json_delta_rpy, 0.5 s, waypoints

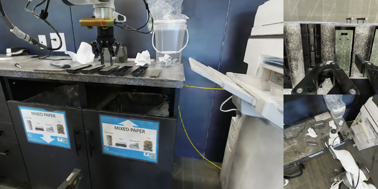R 719 42 45, -1 1 -100, 0 100 1, 43. Camera 26 -262 149, 92 19 -33, 20 -98 1

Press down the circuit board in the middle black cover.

{"arm": {"position": {"x": 5.7, "y": -1.0, "z": -13.5}, "rotation": {"roll": -0.5, "pitch": -0.1, "yaw": 0.0}, "grip": 0.10}}
